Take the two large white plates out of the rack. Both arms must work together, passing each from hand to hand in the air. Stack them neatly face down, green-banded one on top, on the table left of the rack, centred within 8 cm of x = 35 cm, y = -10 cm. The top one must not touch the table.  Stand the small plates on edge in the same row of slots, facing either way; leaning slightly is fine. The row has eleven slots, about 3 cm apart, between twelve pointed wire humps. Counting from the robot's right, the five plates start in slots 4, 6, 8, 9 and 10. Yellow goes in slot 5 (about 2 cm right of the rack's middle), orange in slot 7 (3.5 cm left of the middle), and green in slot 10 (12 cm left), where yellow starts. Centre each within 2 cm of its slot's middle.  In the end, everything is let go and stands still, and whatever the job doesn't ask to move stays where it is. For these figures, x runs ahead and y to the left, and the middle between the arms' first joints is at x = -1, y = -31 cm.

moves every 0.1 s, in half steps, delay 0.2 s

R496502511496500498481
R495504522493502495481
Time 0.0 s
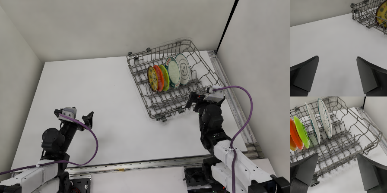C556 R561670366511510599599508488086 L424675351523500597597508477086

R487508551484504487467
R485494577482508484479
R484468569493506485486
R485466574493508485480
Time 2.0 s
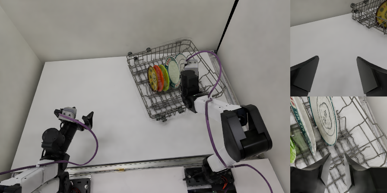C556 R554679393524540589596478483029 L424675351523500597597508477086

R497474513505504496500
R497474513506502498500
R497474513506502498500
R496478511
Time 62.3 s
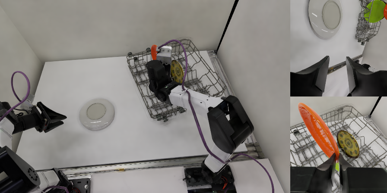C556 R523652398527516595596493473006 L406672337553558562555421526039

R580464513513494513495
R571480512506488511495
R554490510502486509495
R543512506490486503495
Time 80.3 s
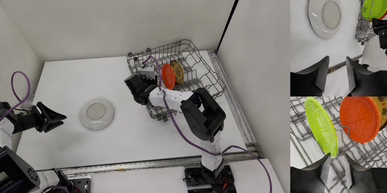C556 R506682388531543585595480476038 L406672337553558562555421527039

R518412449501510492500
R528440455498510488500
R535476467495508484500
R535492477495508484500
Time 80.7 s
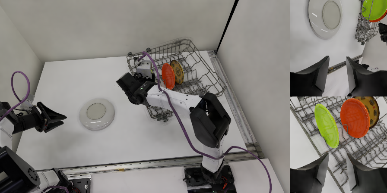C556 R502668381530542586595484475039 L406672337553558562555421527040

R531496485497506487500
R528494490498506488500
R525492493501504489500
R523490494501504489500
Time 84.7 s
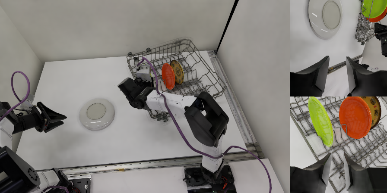C556 R504676383531538587595478476027 L406672337553558562555421527040

R495518504
R497518503
R497512503
R498504501
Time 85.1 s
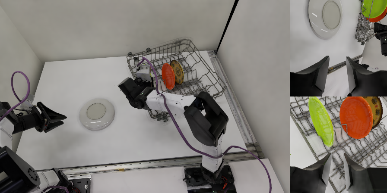C556 R504677384530539587595478477027 L406672337553558562555421527040

hold
hold
hold
R498502504
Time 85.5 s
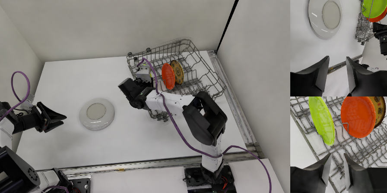C556 R503678384530540587595478478027 L406672337553558562555421527040

R496504511502502496500
R496512524
R496518537502502493500
R500512554506502495500
R502502566507502499500
R501492568510500502500
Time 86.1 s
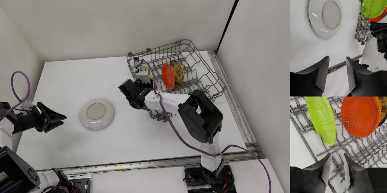C556 R504684386532541586594473478027 L406672337553558562555421527040

R498488568511500507500
R493484555509498508500
R490484544508498507500
R488482533507498505500
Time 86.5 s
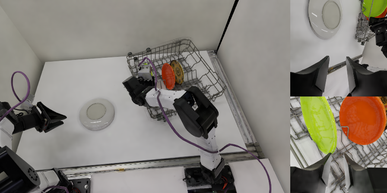C556 R507688395534539585593471476027 L406672337553558562555421527040

R489480524507498505500
R485480520507498505473
R482480519507500505473
R484480515505500503484
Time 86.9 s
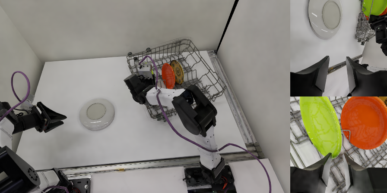C556 R507688397532539586594473478017 L406672337553558562555421527040

R503498500497502493494
R502492496497502493494
R501482492497502493494
R502462493497502493494
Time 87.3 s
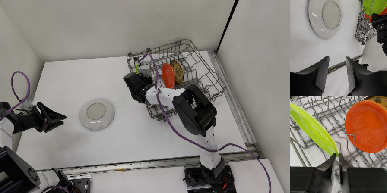C556 R504686399530537588595478477007 L406672337553558562555421527040

R502440493498502494494
R507406497499504496494
R510374497
R524354488504502502494
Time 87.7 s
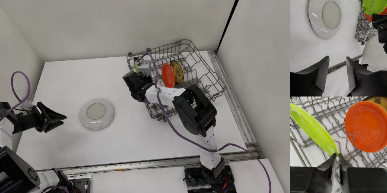C556 R504685399531540586594474478007 L406672337553558562555421527040

R536344478506500508494
R548372474509500511495
R548406479509500514495
R545448482506498511495
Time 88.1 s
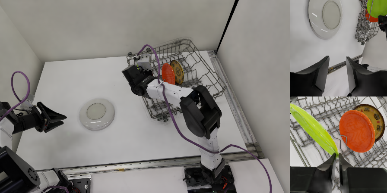C556 R507673397531541586594472479006 L406672337553558562555421527040

R536480484501496507495
R518482491503496507495
R509470498508498509495
R504460502513498513495
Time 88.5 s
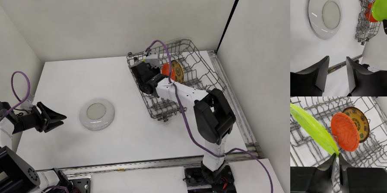C556 R515670394531544584594472480006 L406672337553558562555421527040

R508458504513500513495
R511460504513500513495
R511460507513500513495
R509462505514500511495
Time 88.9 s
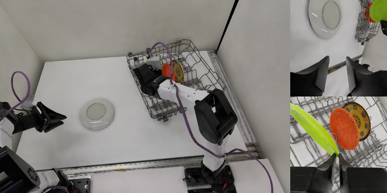C556 R516672394530545584594473481006 L406672337553558562555421527040

R504458505514500511495
R498454504514500511495
R497448505514500511495
R495448504514500511495
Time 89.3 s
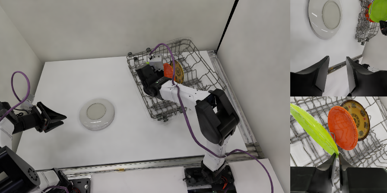C556 R518674394529545584595473481006 L406672337553558562555421527040

R497450503513500510495
R498450504513500510495
R498454504512500508495
R497470503508500507495
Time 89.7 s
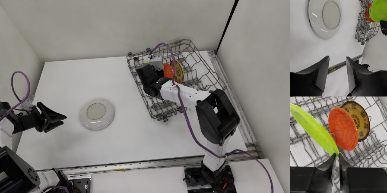C556 R518671394528543585595475481006 L406672337553558562555421527040

R498490501
hold
R498506501
R498506501
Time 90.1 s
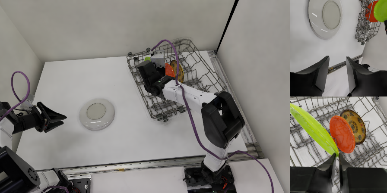C556 R518666394527541587596479480006 L406672337553558562555421527040

R498506501
R498506501
R498506501
R498506501
R500506500
R500506500
R500504500
R500504500
R500504500
R500504500
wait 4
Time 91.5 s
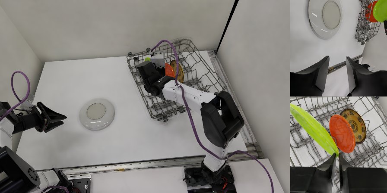C556 R518667394527541587596478480006 L406672337553558562555421527040

hold
R498500501501504502495
R498500501500506503495
R499504498497514505495
R499504496495520507495
R501508492493528508495
R507512487492534506495
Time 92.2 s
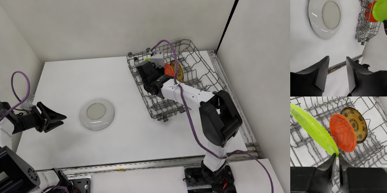C556 R517668395529544585596480478006 L406672337553558562555421527040

R512518483491536505495
R512520477491536505495
R513520474491532502495
R511518476494526499495
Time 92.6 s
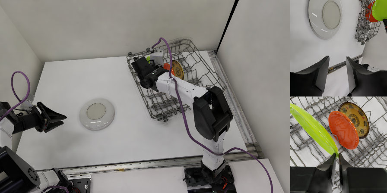C556 R516670396537550578593484466006 L406672337553558562555421527040

R511514478497520497495
R512510483501514494495
R510500487503508495495
R508494491505506493495
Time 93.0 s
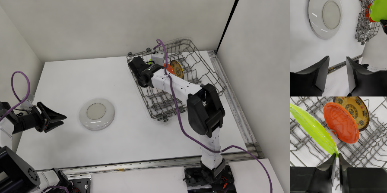C556 R516674394543554572590484458006 L406672337553558562555421527040

R507490492505504493495
R507490492505504493495
R507490492505504493495
R508490494505504493495
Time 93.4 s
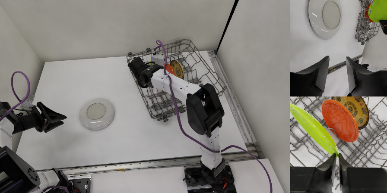C556 R516674393543555572589485458006 L406672337553558562555421527040

R507492492505504493495
R506494495503504495495
R506496495
R506498498
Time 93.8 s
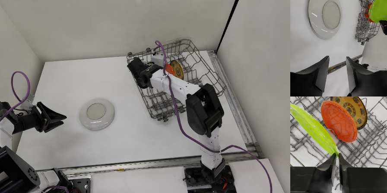C556 R517673393545552572588484456006 L406672337553558562555421527040

R504500499
hold
hold
hold
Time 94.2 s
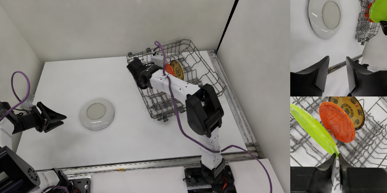C556 R517673392547551572588483455006 L406672337553558562555421527040

R499504498
R497508500
R494520499500498500495
R492530496503498500495
R488542494
R483548495
R480544498
R483548501
R487554500
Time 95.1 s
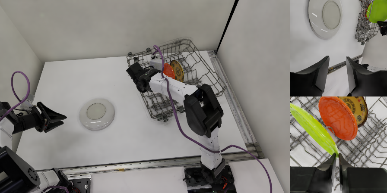C556 R516678391546551573588483456006 L406672337553558562555421527040

R490556500
R490546500
R493536501
R493528501
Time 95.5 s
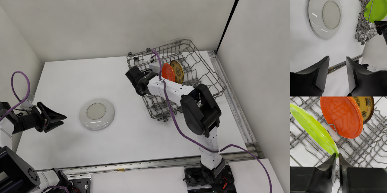C556 R515682391546551573588484456006 L406672337553558562555421527040

R496526501
R497524500499500498515
R497522497499500498515
R495518491497500497513
